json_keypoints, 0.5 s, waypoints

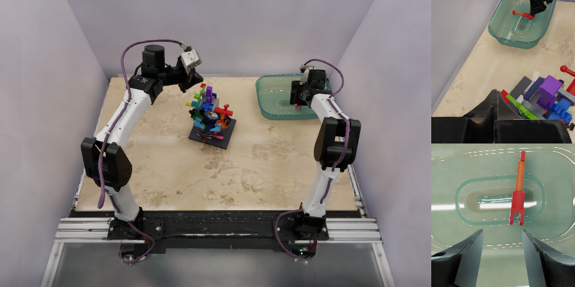R 548 -359 94, 71 -3 -70, -4 -100 1, 51. L 468 66 308, 45 -84 -29, -89 -41 -19, 0. Camera -155 12 954, 48 0 -87, 0 -100 0
{"right": {"points": [462.4, -355.5, 177.9, 549.2, -323.9, 93.4, 546.6, -394.7, 94.0]}, "left": {"points": [414.3, 166.8, 342.7, 459.4, 61.4, 305.6, 477.2, 69.6, 309.4]}}

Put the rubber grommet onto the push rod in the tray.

{"right": {"points": [480.1, -364.7, 163.8, 568.7, -340.8, 78.5, 559.1, -411.7, 78.8]}, "left": {"points": [414.3, 166.8, 342.6, 459.4, 61.4, 305.6, 477.2, 69.6, 309.3]}}
